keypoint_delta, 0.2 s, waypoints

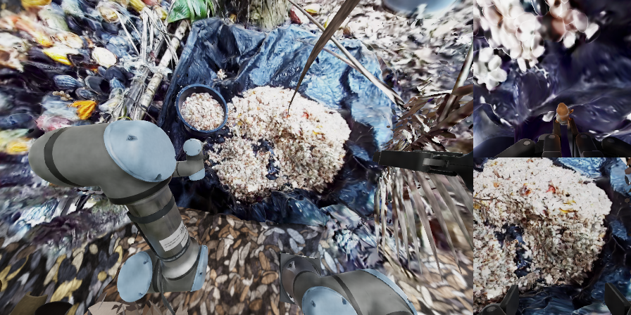R 324 285 104, 7 88 47, 99 0 -15, 88. L -311 775 408, -25 85 46, -90 -3 -43, 12. Camera 807, -7 92 38, 100 7 0

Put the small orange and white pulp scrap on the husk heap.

R500500500 L496477488521506498502508481
